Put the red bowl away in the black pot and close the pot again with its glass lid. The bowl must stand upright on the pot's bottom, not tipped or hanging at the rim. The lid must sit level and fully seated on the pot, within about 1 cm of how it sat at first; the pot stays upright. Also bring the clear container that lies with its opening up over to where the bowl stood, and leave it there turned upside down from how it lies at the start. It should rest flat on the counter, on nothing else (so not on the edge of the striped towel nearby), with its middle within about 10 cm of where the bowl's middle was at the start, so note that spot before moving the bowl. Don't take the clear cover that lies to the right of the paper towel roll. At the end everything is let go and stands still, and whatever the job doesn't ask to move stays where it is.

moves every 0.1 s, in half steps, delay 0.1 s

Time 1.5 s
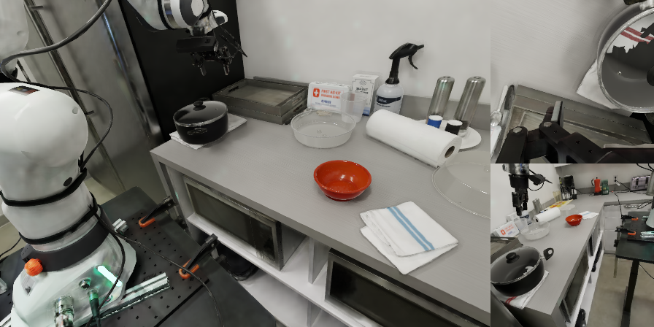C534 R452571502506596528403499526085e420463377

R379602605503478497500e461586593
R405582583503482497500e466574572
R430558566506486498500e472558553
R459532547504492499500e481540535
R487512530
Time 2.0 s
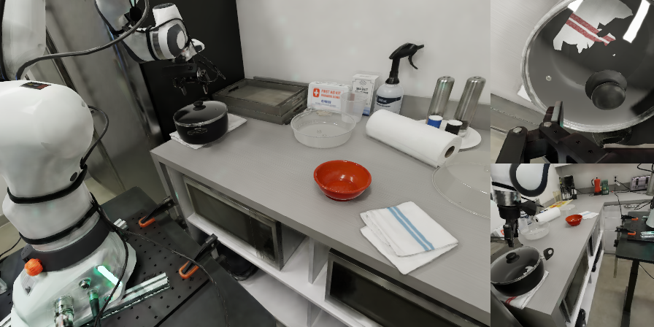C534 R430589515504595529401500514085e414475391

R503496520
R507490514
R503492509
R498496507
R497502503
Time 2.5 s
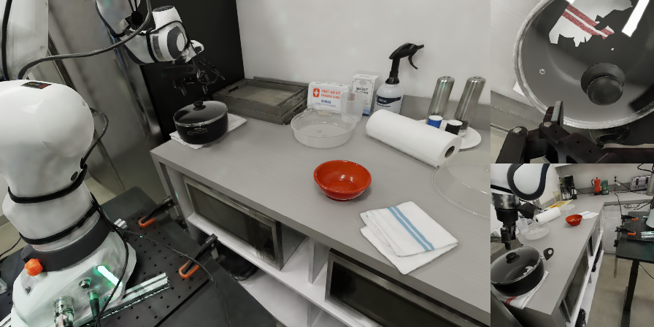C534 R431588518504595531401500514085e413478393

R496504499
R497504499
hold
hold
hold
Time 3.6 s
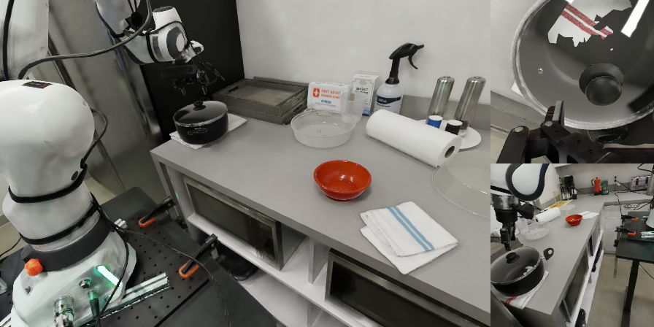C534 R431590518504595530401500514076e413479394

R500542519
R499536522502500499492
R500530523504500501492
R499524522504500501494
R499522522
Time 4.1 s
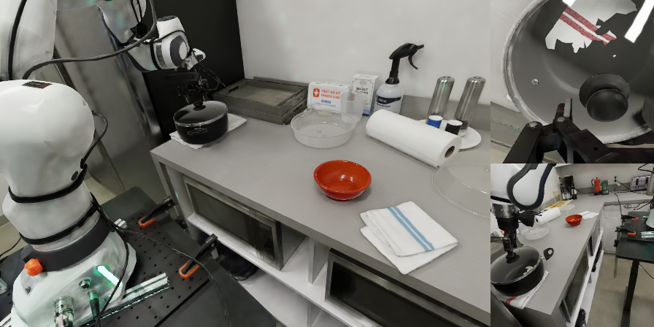C534 R431597519504596528401500513068e413484397

R499520520
R499520520
R499520520
R498520518
R500514517
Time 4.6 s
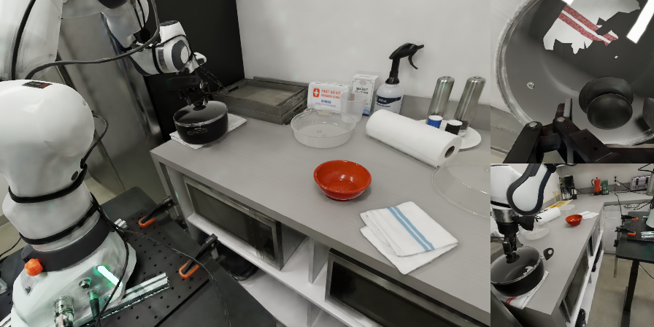C534 R431600521504596528401501513068e413487399

R499508515
R498504513
R500500511
R499500509
R498500507
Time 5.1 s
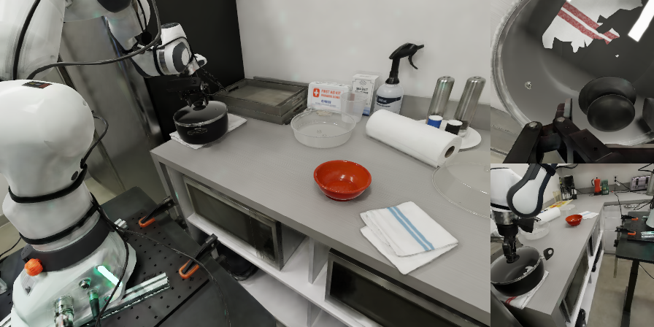C534 R431601522504596529401501513068e413488399

R498502505
hold
hold
hold
hold
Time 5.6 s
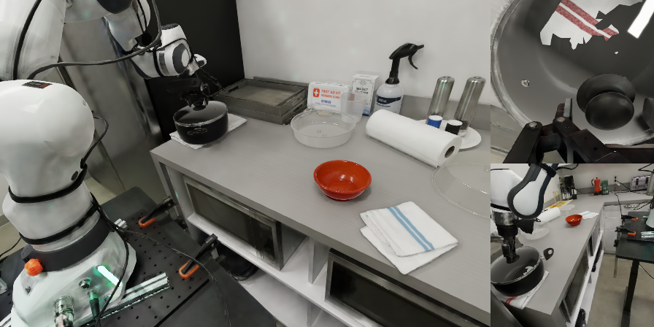C534 R430602523504595530401500513068e413489400

hold
hold
hold
hold
hold
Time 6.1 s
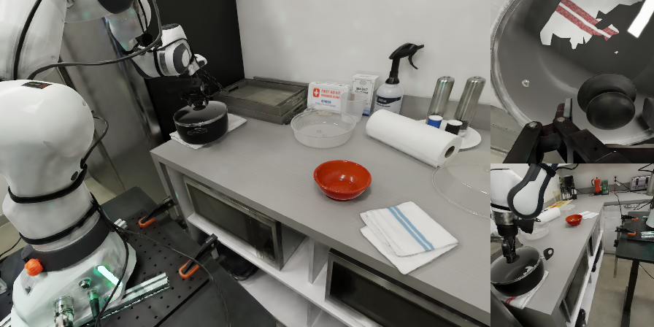C534 R430602523504595530401500513068e413489400

R499500498500500500460
R501500497500500500460
R501500497500500500460
R501500497500500500460
R499500498500500500460
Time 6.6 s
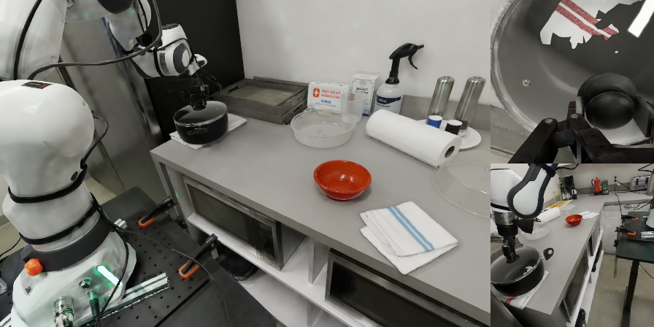C534 R431601523504595531401500514047e413489400

R497502497499500498460
R497502497499500498460
R497502497499500498460
R497502497
R497502497
R497502497
R497502497
R497502497
R499502496
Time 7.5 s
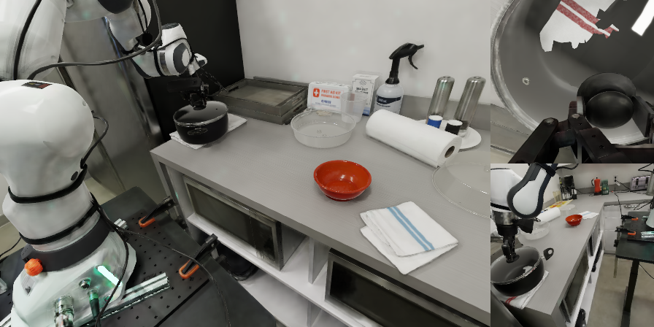C534 R431601523504595531401500513047e413489400

R499502496
hold
hold
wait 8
R499490498
R499478496
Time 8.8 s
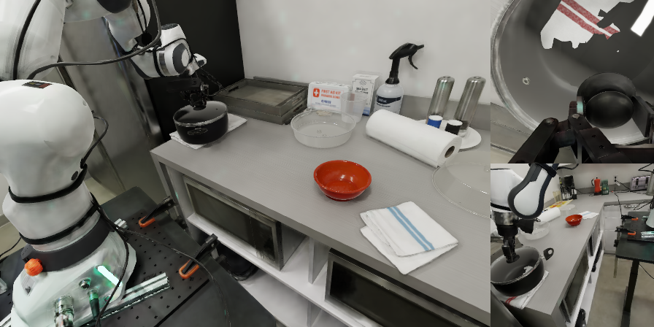C534 R431601523505595531401501514046e413488399

R501448496
R502420495
R520406480498502501490
R540396469500504500490
R563408452500506500490
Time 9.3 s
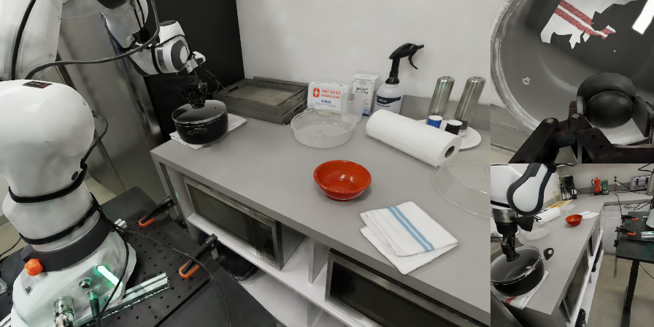C534 R431597521505595530401500517046e413485397

R580428439502508499490
R588446432502510499490
R588456432502510499490
R584458438504510499490
R579456442506510500490
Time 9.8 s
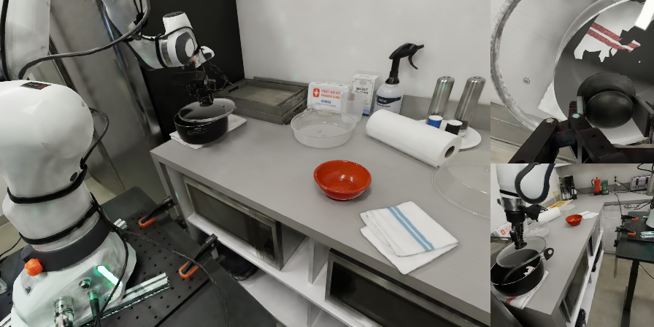C534 R444594508508596526403501525046e416476391

R578454444508510499490
R578452444508510499490
R580450446508510499490
R582450445506510500490
R583450447506510500490
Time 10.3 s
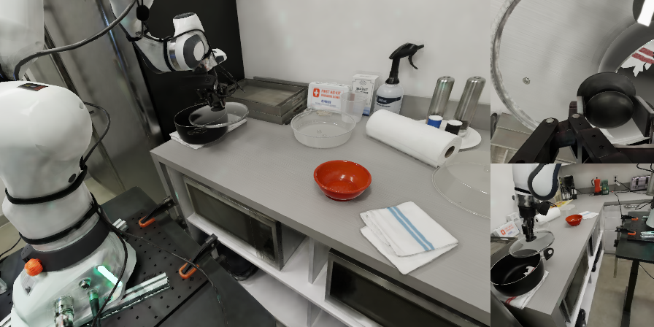C534 R457595495510596526406501535046e420471386

R583452447508508499490
R582452449508508499490
R582454449508506497490
R584454450508506497490
R584452450508506497490
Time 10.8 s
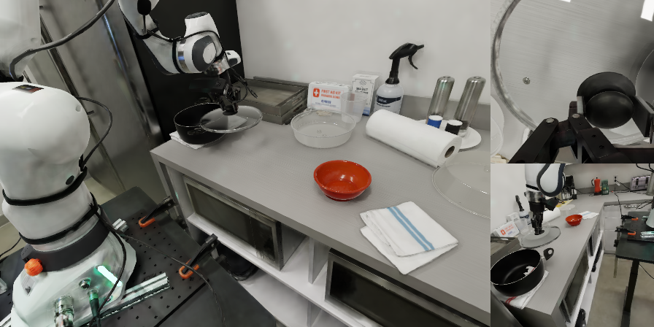C534 R471596483513596524411501545046e423468382

R585454452508506497490
R587454452508504497490
R586464454508504497490
R584474455507504495490
R574496465509502495490
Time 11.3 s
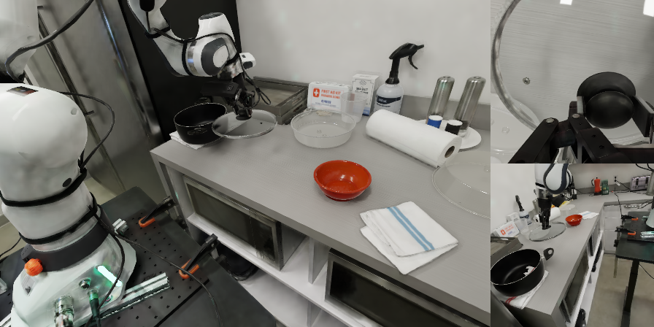C534 R484597470515596522415500553046e427466379

R565514474509500495490
R549534493507496495490
R538552510507494495490
R530562523507492495490
R527568533509492495490
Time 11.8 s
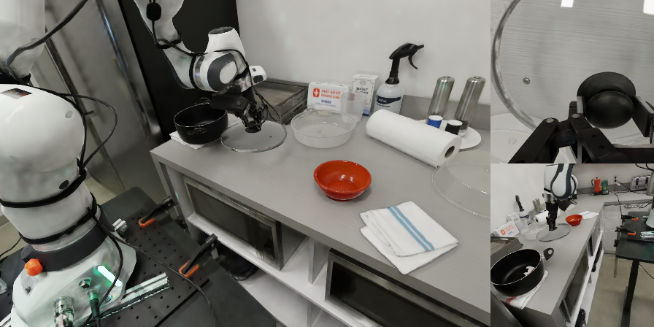C534 R489608462516596522418501557046e432469380

R530540536509492495490
R534532541509492495490
R539524543509492497490
R540520545509492497490
R539508543509492495490
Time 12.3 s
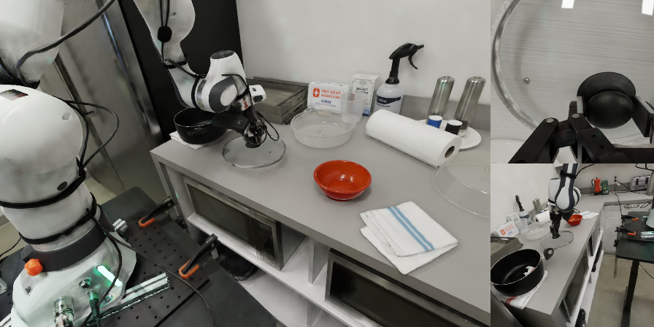C534 R488621461515596522418500557046e435477386

R539506543509492495490
R537502544509492495490
R536500542507492495490
R536498542507492495490
R538496540509492495490
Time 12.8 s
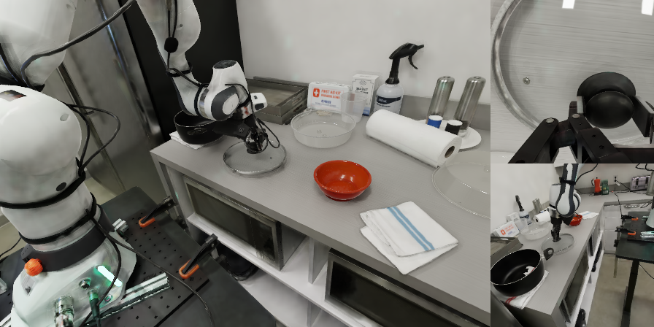C534 R488627461515596522418500557046e437481388

R536494540509492495490
R536494540509492495490
R535496538507492495490
R534494536507492495490
R534494535505492496490
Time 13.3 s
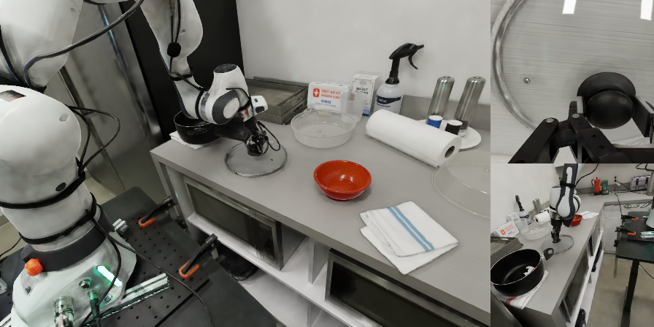C534 R488629462516596523418500557046e438483389

R533494533505492496490
R533494533505492496490
R533494533506492498490
R533494533506492498490
R530494530505492496490
R523494522503494497490
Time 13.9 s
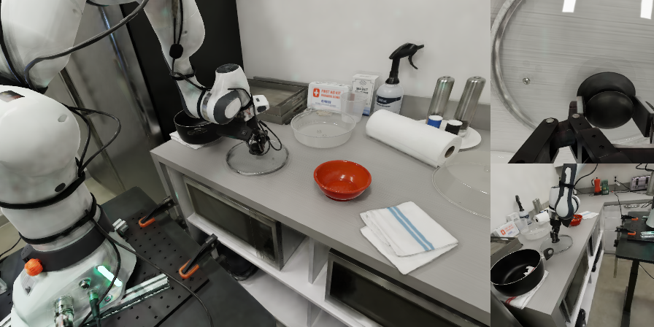C534 R491629465516596525417500555046e439484389

R510494516
R501494508
R497494503
R496494499
R495494498
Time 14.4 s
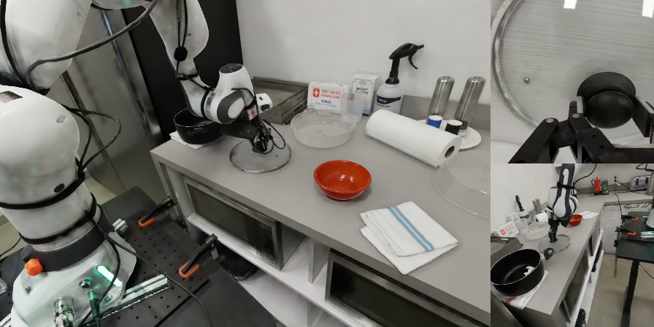C534 R493629467517595526416500554046e440486390

R497494497
R497494497
R497494497
R497494497
R497494497
R497494497
R497494497
R497494497500500500522
R497494497500500500522
R499494496500500500522
R498498494500500500515
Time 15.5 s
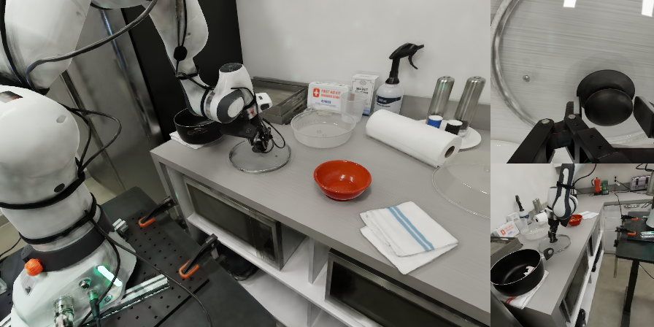C534 R493627468517595527416500554060e440485390

R496508489498500501507
R495514487
R497514491
R499510498
R503506501
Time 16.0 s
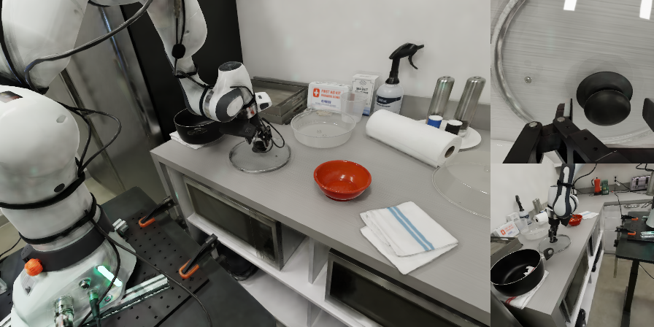C534 R492628466516595526416500554068e439484389

R504504505
R504504505
R504504505
R499476496
R494450489
R491424480
R487402469
R498404448497504503500
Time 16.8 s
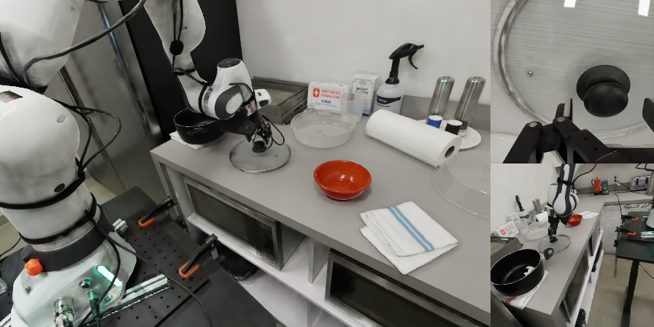C534 R492622466517595527416500554068e439480386

R509414431496506506500
R530442417495508508500
R542466410495510510500
R553484411496512512500
R553492417498512513500
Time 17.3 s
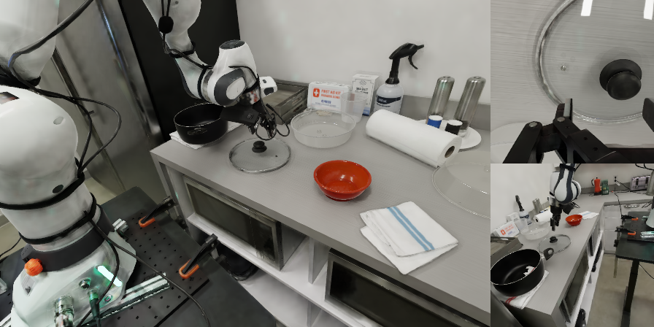C534 R499612454516596524419499558068e439472378

R551496424498512513504
R551494429500512513500
R550492431500512513505
R550492433500512513500
R553490434500512513500
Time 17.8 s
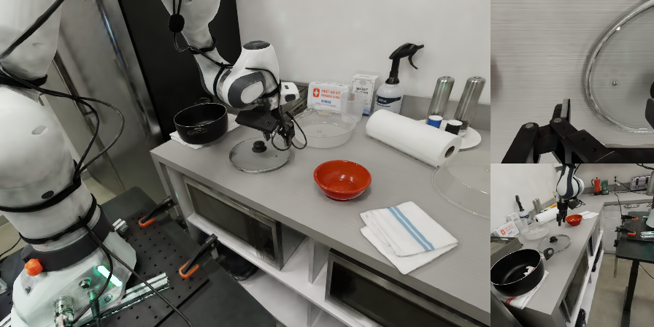C534 R511614439512597521424495565073e447471371

R555490435500512513500
R557490439500512513500
R560492442500512513500
R561492444500512513500
R562494443500512511500
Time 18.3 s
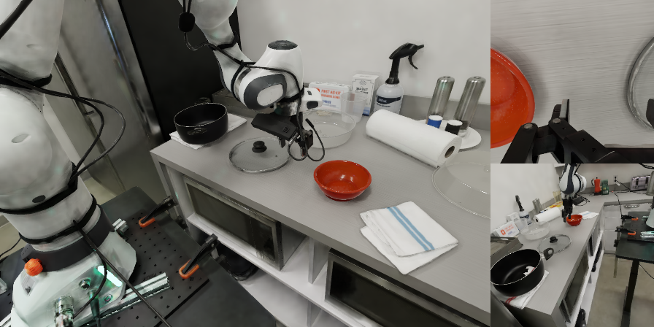C534 R522614425507598518430492571073e453471365

R565496445500514511505
R566500442500514511505
R570504441500514511505
R572508440500512511500
R574510441500512511500
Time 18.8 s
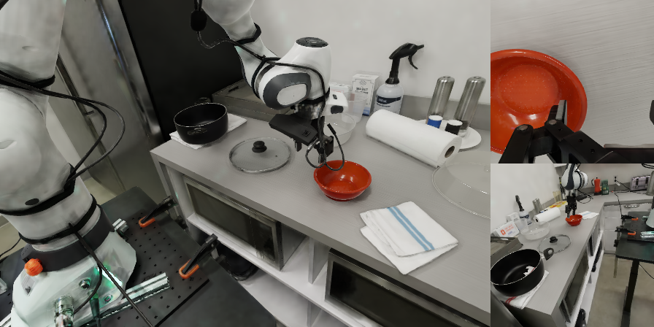C534 R533613412503599517438489577079e457472360

R576510441500512511500
R576510441500514511500
R576510441500514511500
R576512441500514511500
R578512440500514511500
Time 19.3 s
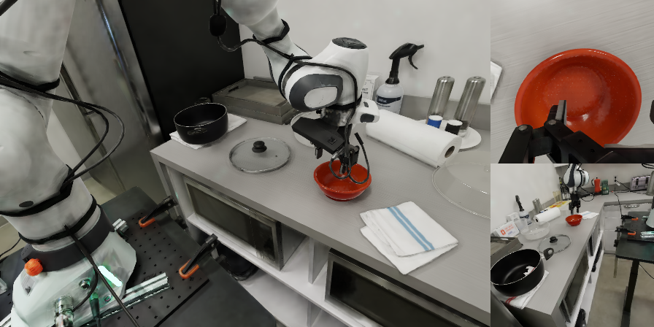C534 R545614400498599516445486582079e463475356

R575512443500512511500
R570512451501510508500
R560510459500508506500
R542510476501506504500
R536508483501506504505
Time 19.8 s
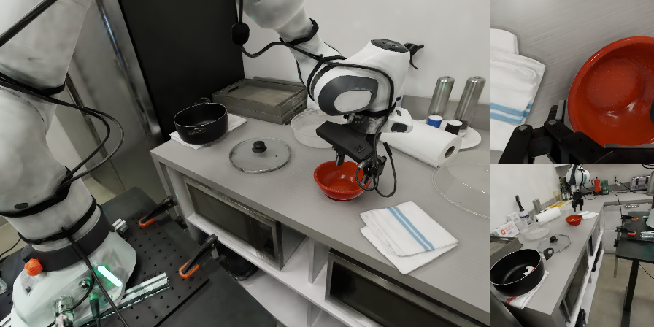C534 R555615389495599515451484586079e468479353

R531508485499506504505
R532506482499506504500
R532506482499506504500
R529506481501506504500
R527506482501506504500
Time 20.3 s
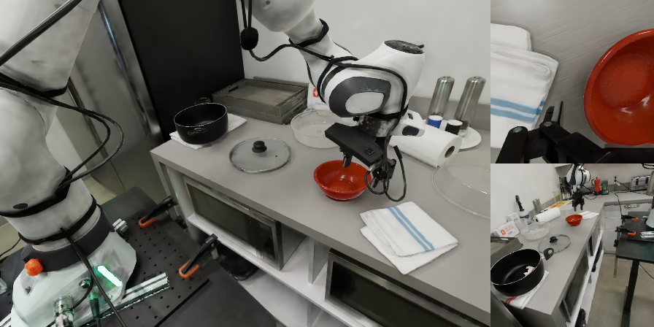C534 R558616387494599515453484587084e470482353

R526504482499506504500
R526504484499504504500
R522504490
R519504493
R515504495
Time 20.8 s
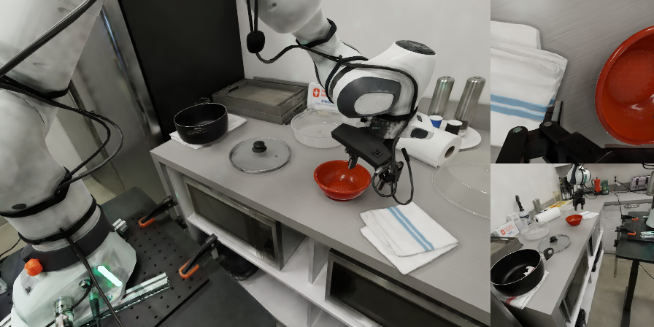C534 R560616385493599515454483587084e471483352

R512504493
R511504494
R507504495
R504502499
hold
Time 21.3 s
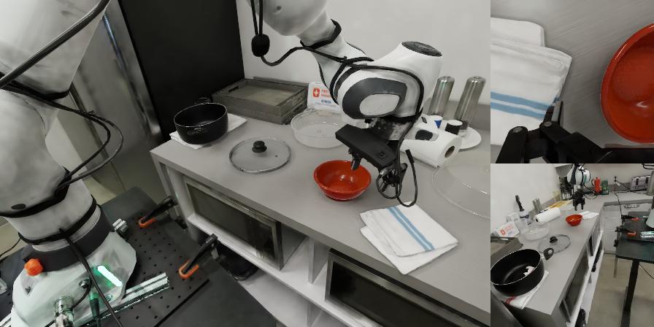C534 R562616384492599515455483587084e472484352

hold
hold
hold
hold
hold
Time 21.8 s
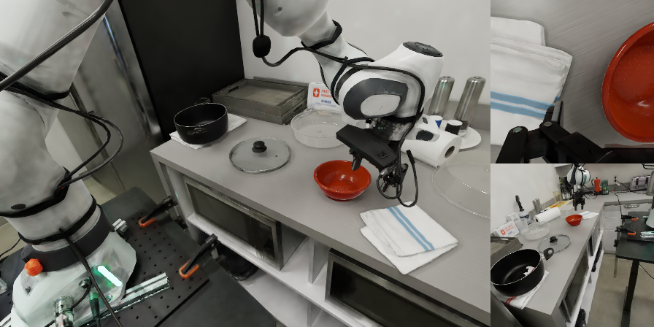C534 R562616384492599515455483588084e472485352

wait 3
R495518504500500500476
R492532507500500500476
R491544510500500500478
R495538508499500498487
R501536508501502497472
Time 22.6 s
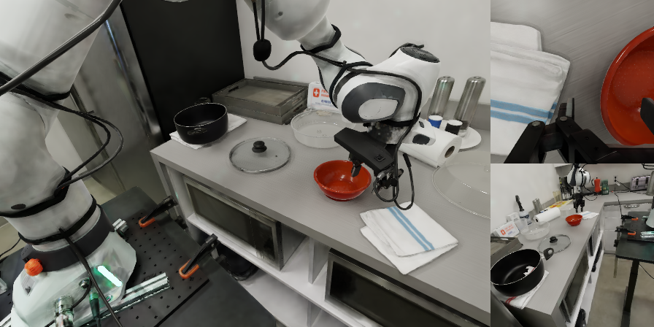C534 R560620385490598515455482588059e473486352

R505532509501502496476
R508528510502502495478
R510526509502502495487
R510526509
R510526509
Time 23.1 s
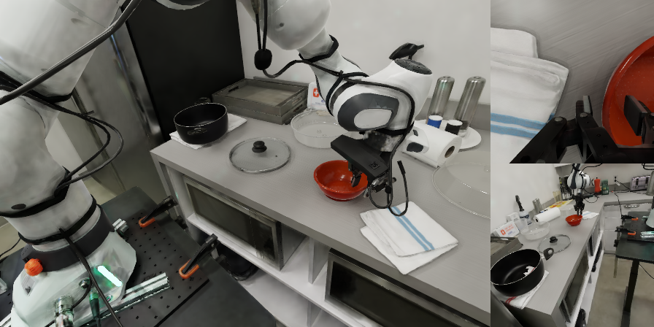C534 R559625385490598514455483588035e474489353

R510526511
R510522509
R512516509
R512510509
R513506506
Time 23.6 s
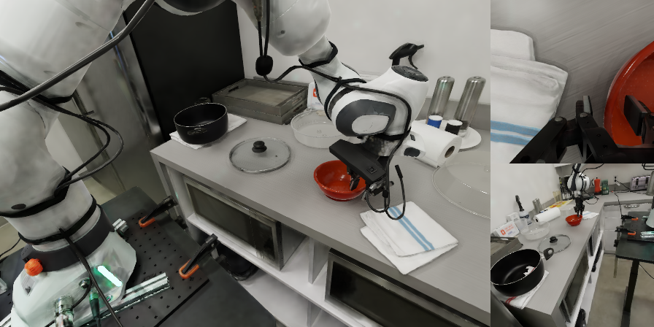C534 R558627386490598514455483588035e475490353

R513506506
R511506507
R508506505
R506506504
R503504501
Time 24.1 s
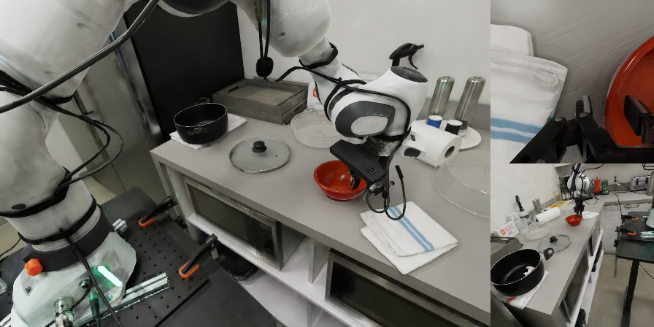C534 R560628386492598515456483588035e475491354

hold
hold
hold
hold
R500498500500498500465
R500498500500498500465
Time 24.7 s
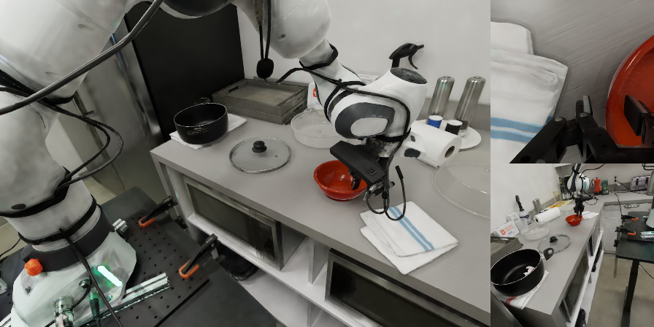C534 R560628387492598515456483588033e475491354

R499498498500498500468
R497498499500500500477
R497500499500500500486
R497500499500500500490
R497500499500500500490
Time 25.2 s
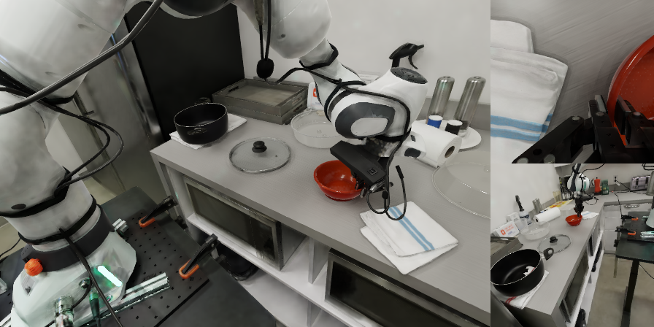C534 R560628387492599515455483588010e475491354

R497500499498500501490
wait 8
R499500496
R499500496
R499500496
R499500496
R499500496
R499500496
R499500496
R499500496
hold
R499488496
R499476496
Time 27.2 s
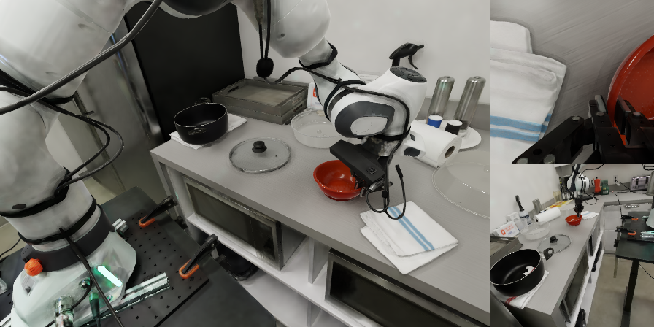C534 R560628387492599515456483588010e475491354

R499448498
R500422500
R499402503
R495388504
R488384507
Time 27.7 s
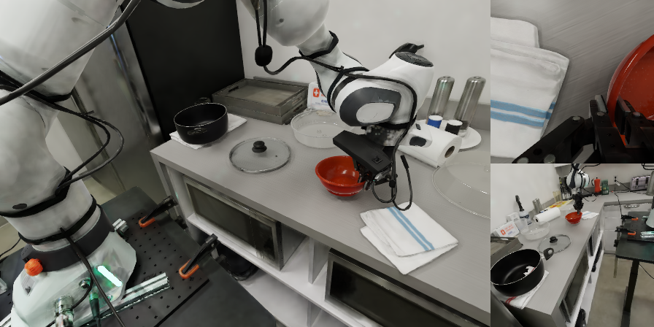C534 R562618386492599513455484588010e472486353

R480384509
R470390517
R462394524
R452406537
R442416546
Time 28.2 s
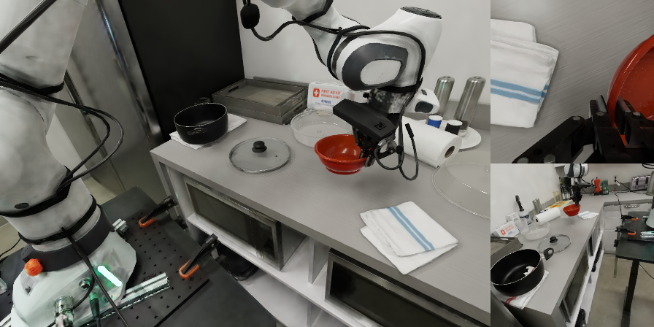C534 R559600389492599514455484588010e465476353

R432434554
R426446561
R421462563
R421470565501502497491
R424478566
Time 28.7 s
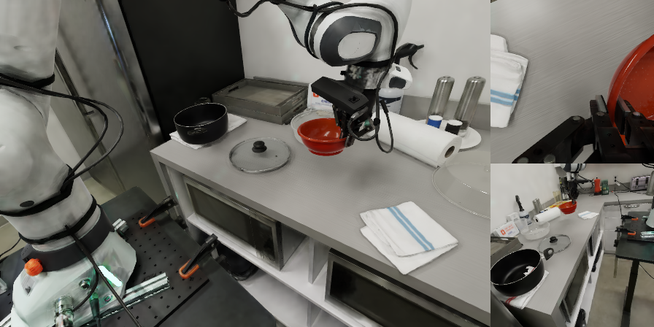C534 R547592400490599513456484588010e457468354

R428480566502502495491
R430482566504502492491
R430482566504502492491
R431482568504502494491
R430480570504500494491
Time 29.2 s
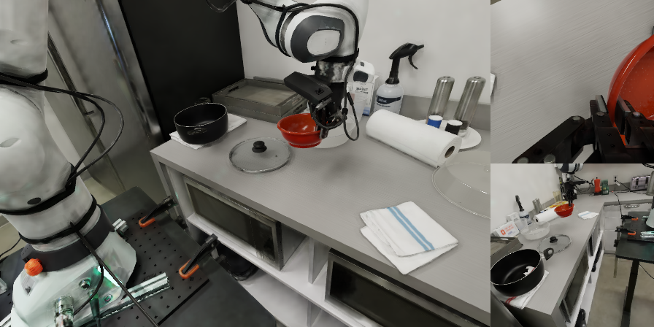C534 R534592412491599511456486589010e451465358

R430480570504500494491
R432480571504502494491
R432480571504502494491
R432480571504502494491
R432482571504500494491
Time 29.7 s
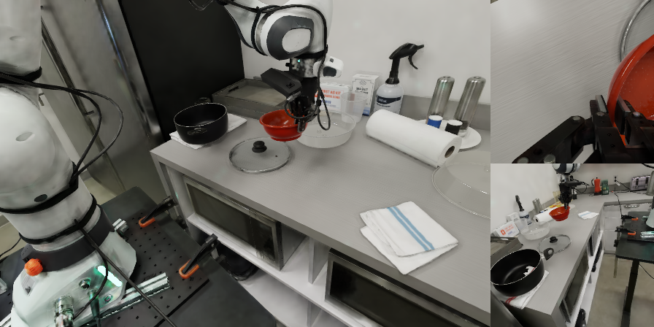C534 R521591425491599510457487589010e445463361

R432482571504500494491
R432482571505502496491
R432482571507502495491
R432480571507502495491
R432480571505500496491
